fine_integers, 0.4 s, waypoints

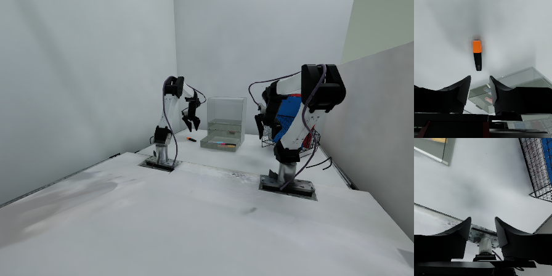R 194 -210 153, 42 19 -89, 42 -91 0, 59. L 416 319 91, 13 19 -97, 88 -48 2, 46. Camera -700 -224 399, 89 34 -29, 36 -93 0
19393,-21044,15285,-28911,-6335,-7058,5920,41557,31874,9103,-26020,-15479,-3119,4602

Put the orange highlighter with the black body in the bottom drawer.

19381,-21045,15285,-28912,-6322,-7056,5958,41212,32243,7769,-25691,-15588,-2656,4604
